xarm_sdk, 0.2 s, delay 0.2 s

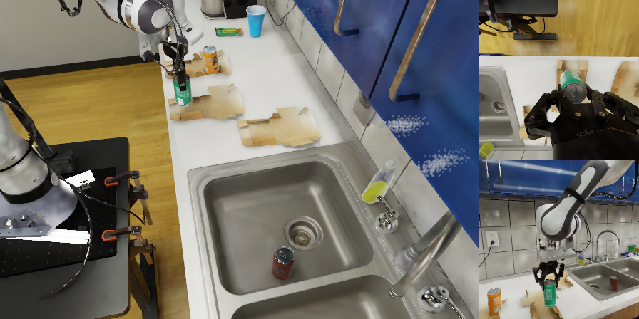R 415 325 139, -1 0 -100, -2 100 0, 58. Camera 407 -573 789, 14 62 -77, 97 -22 0
arm.set_servo_cartesian([415.3, 325.5, 138.7, 179.9, -0.3, -178.6])
arm.set_gripper_position(563)

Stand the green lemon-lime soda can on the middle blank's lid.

arm.set_servo_cartesian([423.8, 346.7, 132.0, 180.0, 0.2, -180.1])
arm.set_gripper_position(174)
